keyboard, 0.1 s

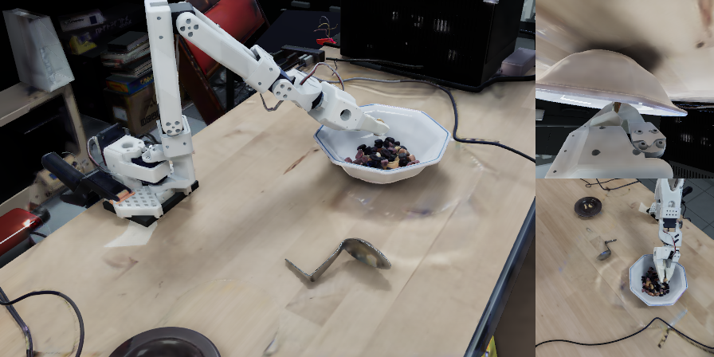R 116 375 655, 81 56 20, -31 13 94, 11. Camera 430, -4 57 82, 100 7 0

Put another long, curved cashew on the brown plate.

> a10 r6 s14 i5 e6 j2 x5
